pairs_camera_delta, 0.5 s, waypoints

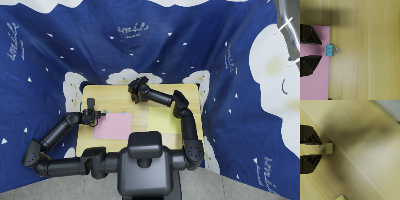R -121 7 1289, -12 44 89, 73 64 -22, 21. L -379 113 1225, 2 9 100, 100 0 -2, 24. Camera 1273, -1 -29 -96

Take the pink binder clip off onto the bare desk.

R: position x=+5 y=-2 z=-34 rotation rx=+0.3 ry=-1.0 rz=-1.2 grip=+1 | L: position x=+0 y=+0 z=+0 rotation rx=+0.1 ry=-0.1 rz=+0.0 grip=-2
